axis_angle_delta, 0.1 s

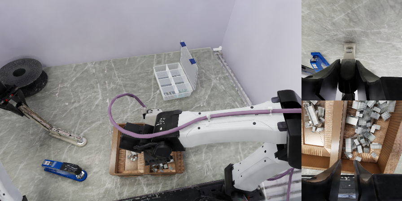R 133 -75 87, 46 0 -89, 1 -100 0, 21. L 388 371 107, -9 -16 -98, 87 -49 0, 27. Camera -137 -12 711, 62 -11 -77, -18 -98 0

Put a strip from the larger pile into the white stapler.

right position: 0.0 0.0 -0.3; rotation: -0.79 0.48 -0.38 0.4; gripper: 2.0
left position: 0.0 0.0 0.0; gripper: 2.1
